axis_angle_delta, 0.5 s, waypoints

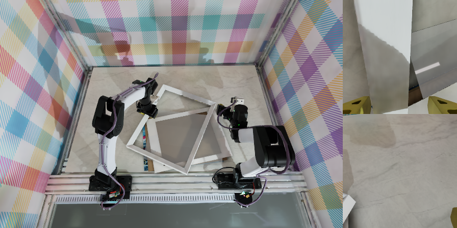R 377 -311 76, 89 -5 -45, -9 -99 -7, 93. L 366 141 27, -2 1 -100, -43 -90 0, 48. Camera -160 -3 951, 50 1 -87, -1 -100 -2

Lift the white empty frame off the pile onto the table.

right position: 0.0 0.0 0.0
left position: 0.2 0.1 -0.3; rotation: -0.23 -0.75 0.61 0.9; gripper: 4.8
